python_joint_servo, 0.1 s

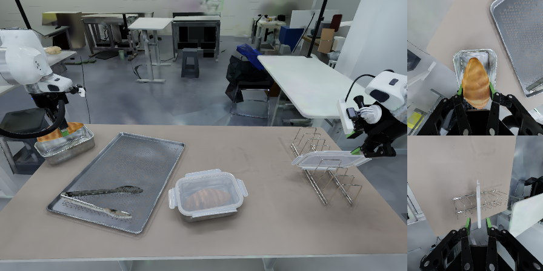R joints 23 -58 -20 -163 -31 130 -62, 376 -412 218, 45 -4 -89, 89 -4 45, 40. L joints -5 13 18 -108 -5 121 60, 599 532 97, 0 0 -100, -69 -72 0, 63. Camera -54 22 559, 80 -4 -59, -2 -100 3
right.servo_j([0.395, -1.020, -0.341, -2.839, -0.545, 2.263, -1.081])
right.gripper.move(0.040)
left.servo_j([-0.091, 0.227, 0.308, -1.886, -0.086, 2.118, 1.044])
left.gripper.move(0.063)

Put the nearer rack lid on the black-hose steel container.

right.servo_j([0.385, -1.004, -0.354, -2.832, -0.558, 2.274, -1.091])
right.gripper.move(0.041)
left.servo_j([-0.093, 0.228, 0.311, -1.885, -0.088, 2.116, 1.046])
left.gripper.move(0.023)
